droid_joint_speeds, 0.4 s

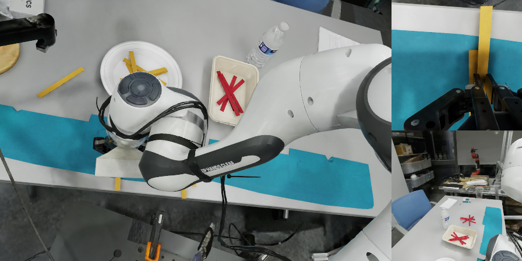R joints -21 52 43 -135 -86 146 75, 341 248 18, -1 -2 -100, -33 95 -2, 11. Camera 53 246 865, 45 -17 -88, 27 -91 31

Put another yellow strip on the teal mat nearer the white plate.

[0.00, 0.00, 0.01, 0.00, 0.00, 0.00, 0.00, 1.00]
